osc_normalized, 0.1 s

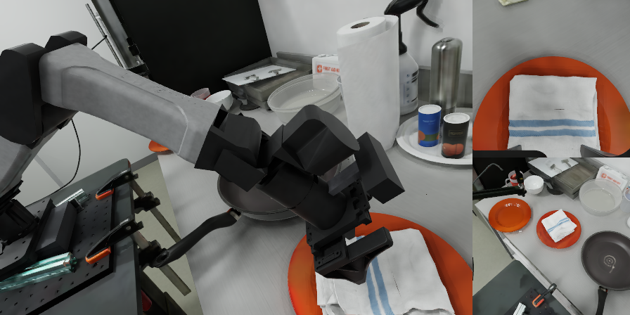R 498 -324 70, 49 -32 -81, -54 -84 1, 73. Camera 353 -538 445, 16 85 -51, 87 -36 -33

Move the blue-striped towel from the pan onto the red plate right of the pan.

[-0.065, 0.045, 0.111, -0.006, -0.007, 0.001, -1.00]
